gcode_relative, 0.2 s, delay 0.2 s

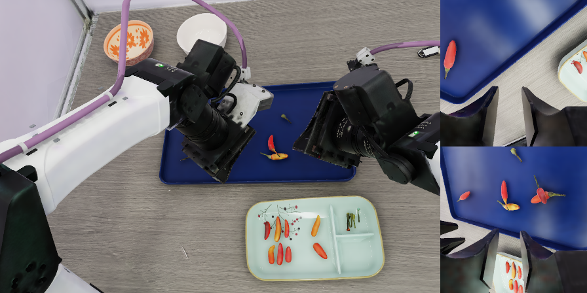R 318 10 81, 52 51 -69, -2 -79 -61, 27. L 279 162 72, 10 -18 -98, -64 -77 7, 31. Camera 0 0 704, 44 22 -87, 10 -97 -20

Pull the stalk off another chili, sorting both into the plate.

T1 G91 G1 X-0.7 Y-0.5 Z-0.5 A0.0 B0.0 C0.0 S28.3
T2 G91 G1 X10.8 Y11.1 Z-3.2 A0.9 B-0.4 C-4.2 S31.4
